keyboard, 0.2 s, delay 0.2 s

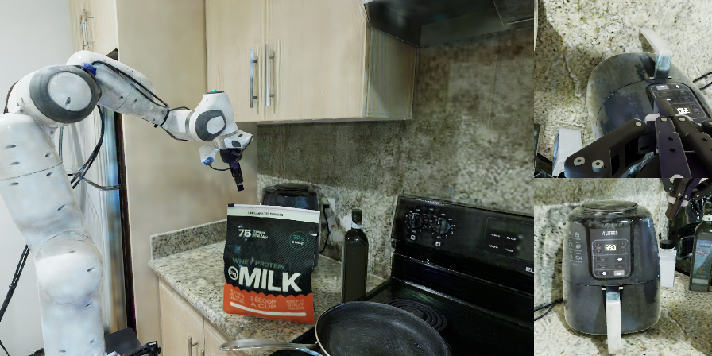R -97 198 1090, 19 93 32, -24 -27 93, 0. Camera 546, 0 15 99, 100 0 0

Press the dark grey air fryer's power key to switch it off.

> a1 f10 w15 e1
